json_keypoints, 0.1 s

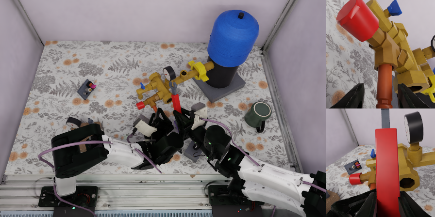R 239 -84 221, 82 56 -10, 53 -82 -20, 18. L 274 -10 145, 99 8 -14, 16 -52 84, 34. Camera -161 4 956, 49 -4 -87, -1 -100 4
{"right": {"points": [140.4, -151.4, 233.1, 229.1, -68.8, 224.7, 249.3, -100.0, 217.2]}, "left": {"points": [156.0, -19.4, 161.0, 278.7, -24.1, 167.5, 270.2, 4.3, 121.8]}}

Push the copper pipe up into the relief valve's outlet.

{"right": {"points": [138.5, -152.8, 230.6, 232.1, -77.6, 220.6, 242.8, -94.1, 216.7]}, "left": {"points": [158.1, -21.4, 164.5, 280.9, -28.2, 170.7, 272.3, -0.2, 123.5]}}
